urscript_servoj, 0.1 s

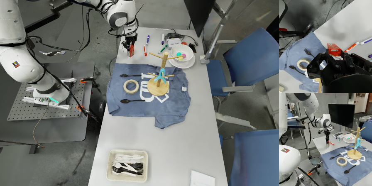R joints 41 26 -8 -117 6 142 71, 496 334 132, -1 0 -100, 68 74 0, 49. Camera 521 -421 856, 3 45 -89, 100 -6 0
servoj([0.7208, 0.4594, -0.1329, -2.0375, 0.1069, 2.4838, 1.2386])
rq_move(113)

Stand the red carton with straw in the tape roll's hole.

servoj([0.6775, 0.3534, -0.1562, -2.1776, 0.0906, 2.5240, 1.1030])
rq_move(115)
